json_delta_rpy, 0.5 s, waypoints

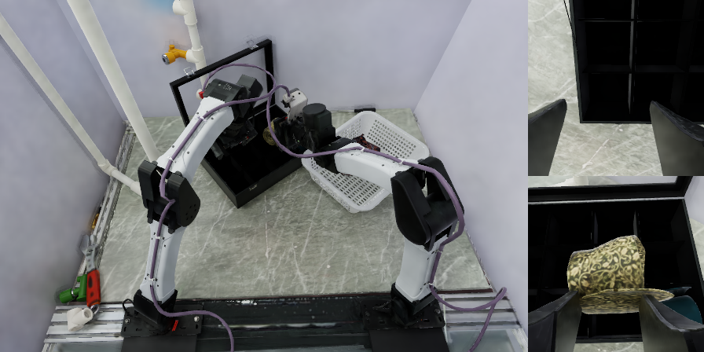R 486 -22 178, 78 52 -34, 56 -83 0, 51. L 426 131 187, 40 29 -87, 59 -81 0, 80. Camera -141 32 851, 57 0 -82, -2 -100 -2

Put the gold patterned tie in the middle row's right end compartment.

{"right": {"position": {"x": 58.3, "y": -28.7, "z": -25.6}, "rotation": {"roll": -8.8, "pitch": 11.8, "yaw": 1.1}, "grip": 0.33}, "left": {"position": {"x": -3.2, "y": -0.6, "z": -0.1}, "rotation": {"roll": 0.0, "pitch": 0.8, "yaw": -0.2}}}
